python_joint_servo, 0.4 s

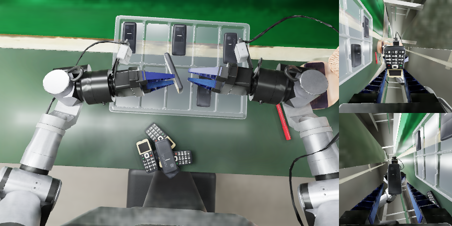R joints -21 -34 19 -74 -127 70 -96, 357 -47 192, 20 98 -8, -14 -6 -99, 68. L joints -15 25 -14 -77 121 68 96, 344 7 194, 21 -98 1, 13 4 99, 47. Camera 218 5 854, 5 0 -100, 5 -100 0
right.servo_j([-0.371, -0.600, 0.329, -1.290, -2.221, 1.216, -1.677])
right.gripper.move(0.068)
left.servo_j([-0.258, 0.430, -0.239, -1.349, 2.107, 1.195, 1.680])
left.gripper.move(0.047)

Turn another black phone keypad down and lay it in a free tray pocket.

right.servo_j([-0.395, -0.555, 0.353, -1.289, -2.199, 1.173, -1.675])
left.gripper.move(0.031)
